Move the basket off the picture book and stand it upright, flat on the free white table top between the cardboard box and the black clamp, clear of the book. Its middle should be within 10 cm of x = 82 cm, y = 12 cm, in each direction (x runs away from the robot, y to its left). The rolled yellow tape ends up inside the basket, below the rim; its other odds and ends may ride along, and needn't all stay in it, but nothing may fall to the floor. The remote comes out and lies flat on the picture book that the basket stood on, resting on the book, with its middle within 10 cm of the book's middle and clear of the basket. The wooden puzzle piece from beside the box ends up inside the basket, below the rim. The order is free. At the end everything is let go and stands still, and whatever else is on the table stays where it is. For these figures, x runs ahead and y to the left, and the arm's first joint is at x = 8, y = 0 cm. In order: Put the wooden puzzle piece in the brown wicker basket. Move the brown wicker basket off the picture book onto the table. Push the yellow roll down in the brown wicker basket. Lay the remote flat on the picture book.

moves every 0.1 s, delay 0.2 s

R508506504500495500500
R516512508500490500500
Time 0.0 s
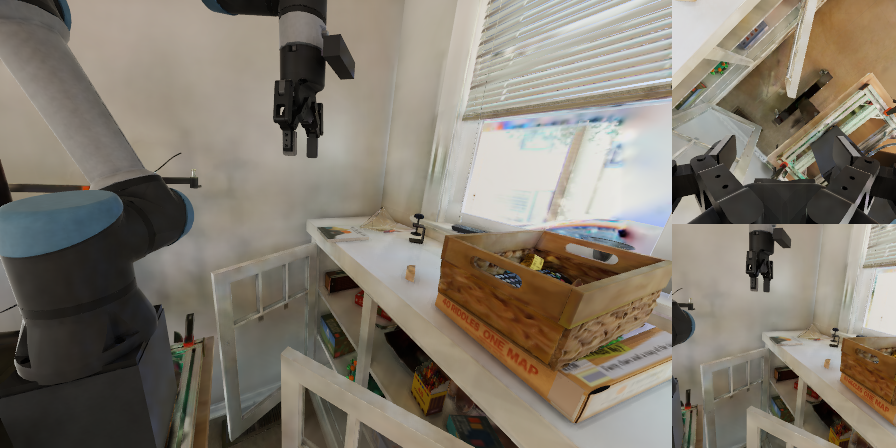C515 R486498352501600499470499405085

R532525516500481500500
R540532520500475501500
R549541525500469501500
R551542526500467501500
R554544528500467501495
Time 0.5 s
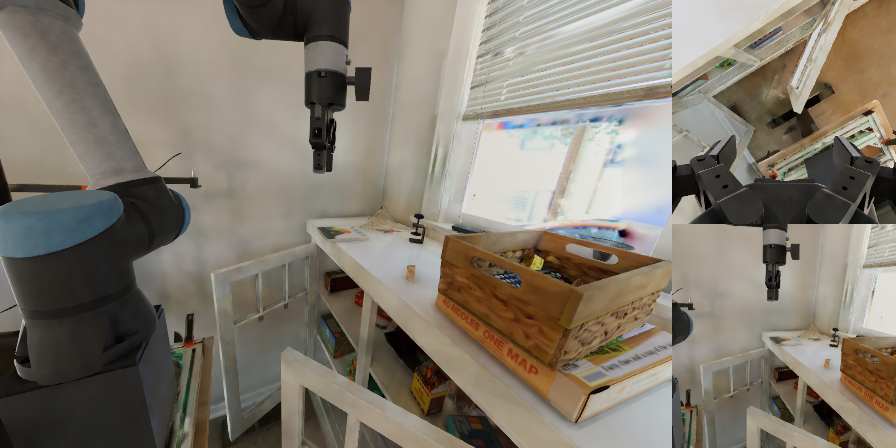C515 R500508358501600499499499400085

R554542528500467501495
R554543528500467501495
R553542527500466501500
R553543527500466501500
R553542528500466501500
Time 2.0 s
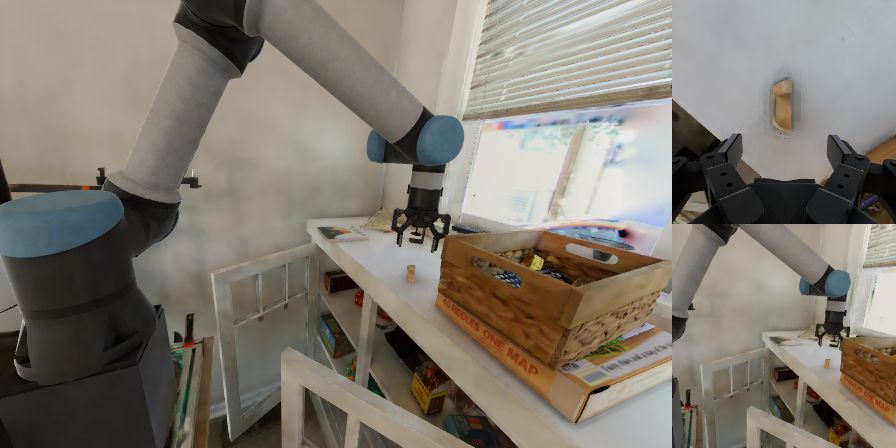C515 R558553386500600500594500465075

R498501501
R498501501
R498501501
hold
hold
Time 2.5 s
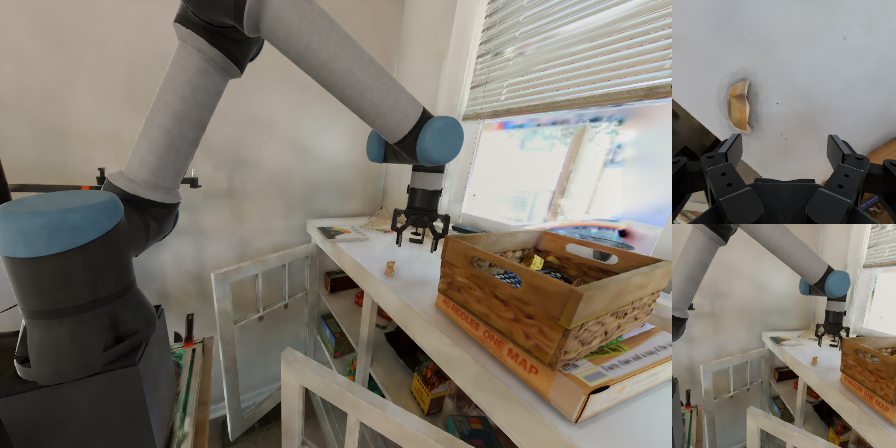C515 R558553387500600500594500465075

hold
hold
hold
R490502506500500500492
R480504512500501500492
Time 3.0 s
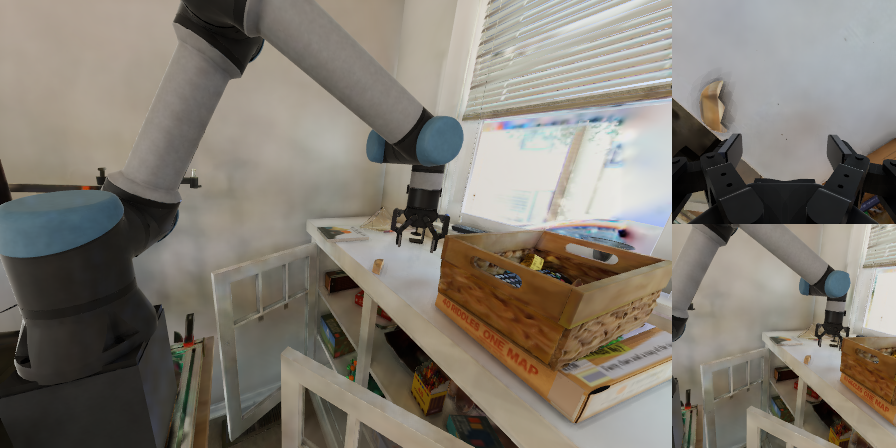C515 R558553387500600500594500466075

R467508521500502500479
R462510524500503500486
R468519520500502500484
R479527513
R492532505
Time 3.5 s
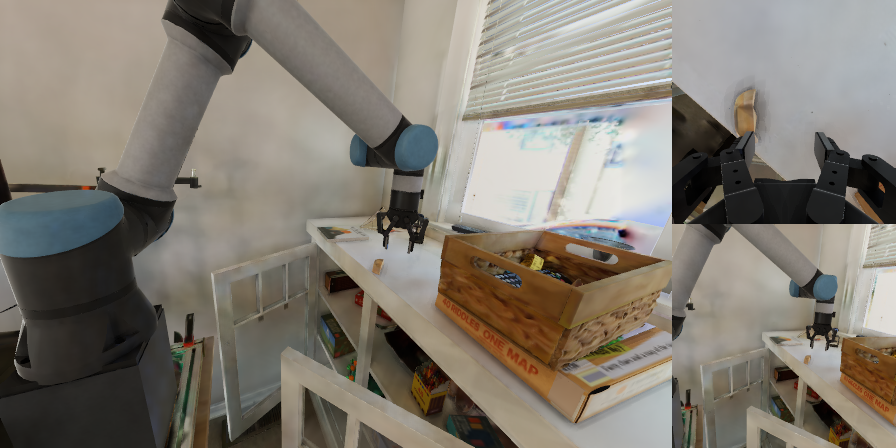C515 R545557395499600500593500463053

R497532502
R500526500
R500521500
R500500500
R500500500
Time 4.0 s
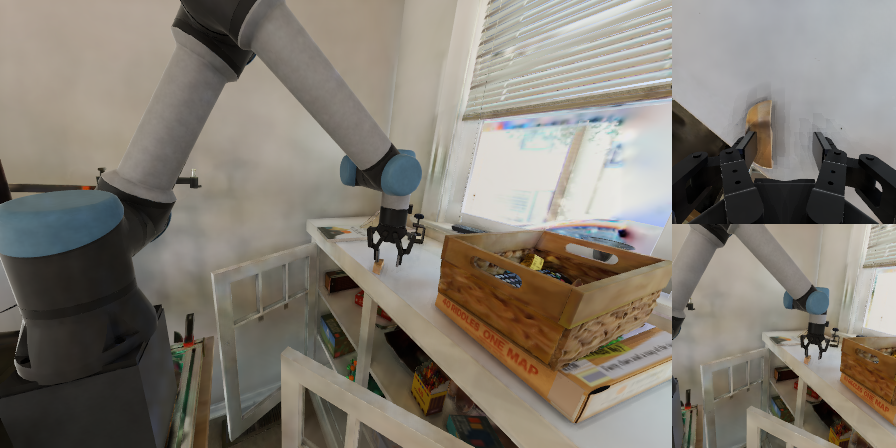C515 R543567396500600500593500463050

hold
R500497500
hold
hold
R493495503
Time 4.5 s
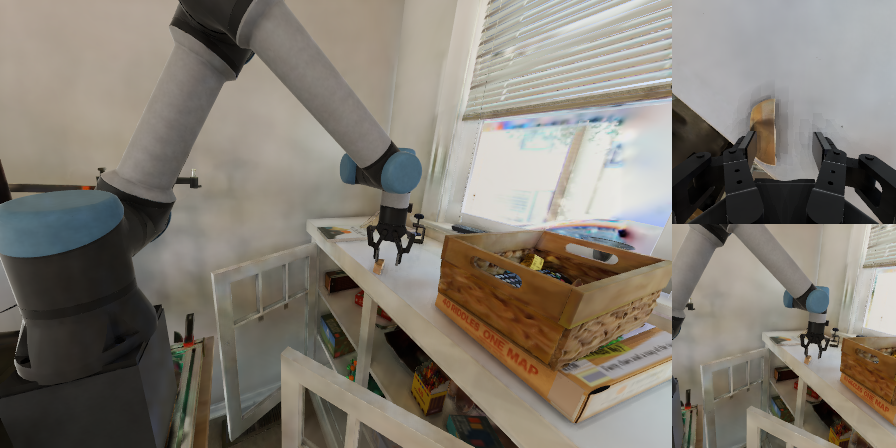C515 R542567396499600500593500463050

R486491507
R484498507
R489510505
R495517502
R497518501
R499512499
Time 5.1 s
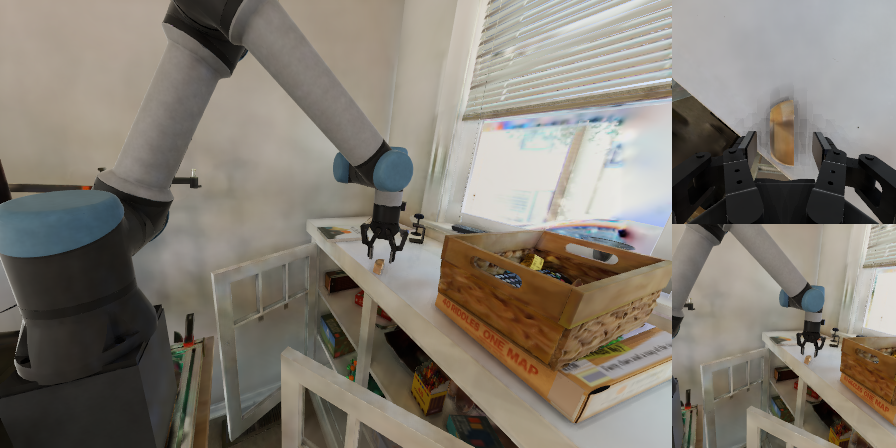C515 R538568399500600500593500463050

R498507499
R499502499
hold
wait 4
R500500500500500499460
R500500500500500499460
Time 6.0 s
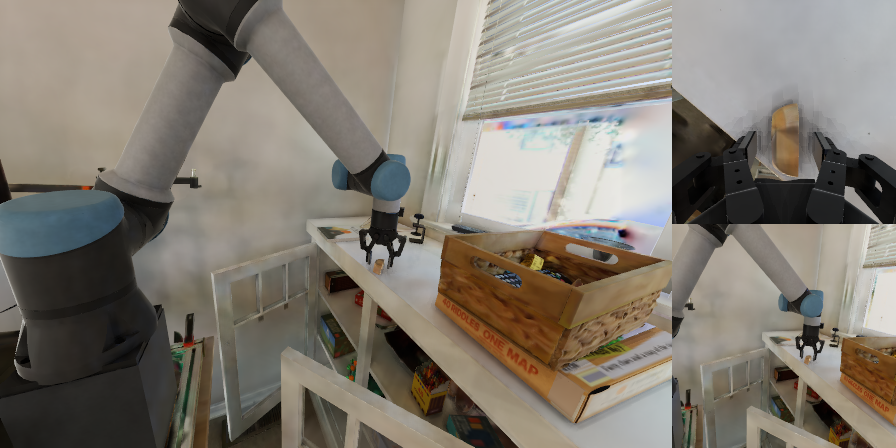C515 R537571399500600500593500463050

R500500500500500500460
R500499500500500500467
R500499500500500500479
R501499500500500499479
R501488500500500500479
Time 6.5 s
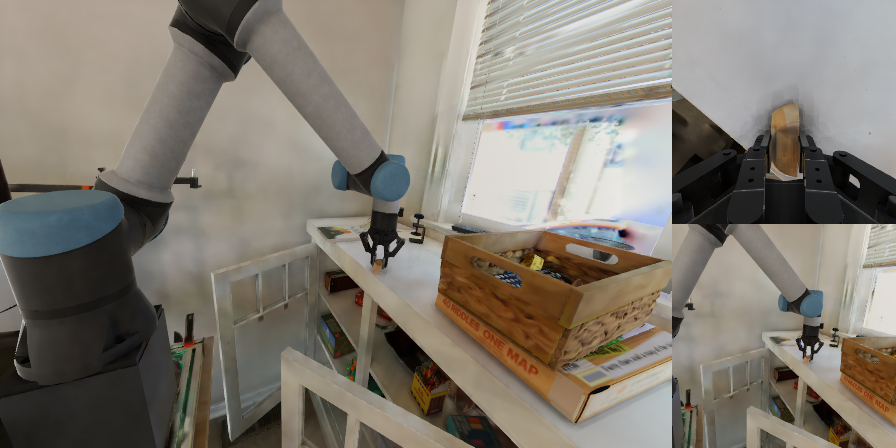C515 R537571398500600500593500463021

R501476500
R504457495
R508446491
R514435486
R516431484
